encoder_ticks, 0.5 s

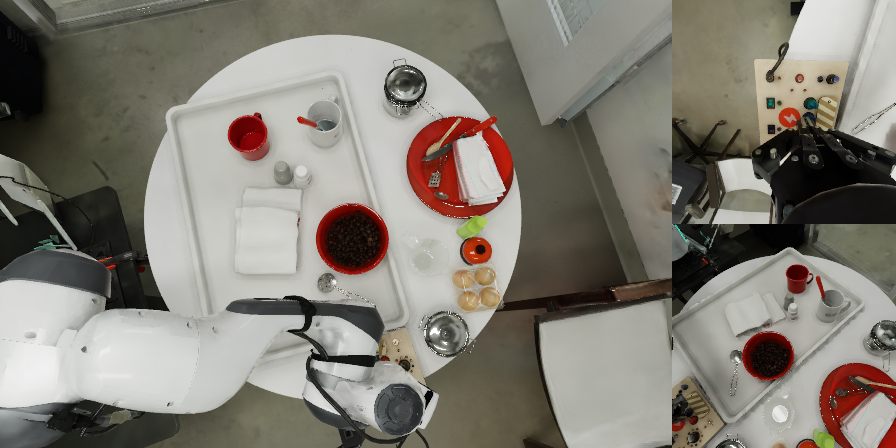R joints -22 51 -10 -81 11 131 -33, 633 -349 55, 0 2 -100, 2 100 2, 0. Camera 595 -213 1032, 7 20 -98, 94 -35 0
1800,2632,1939,1123,2178,3542,1668,0

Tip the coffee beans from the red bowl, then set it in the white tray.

1809,2681,1934,1210,2171,3505,1699,0
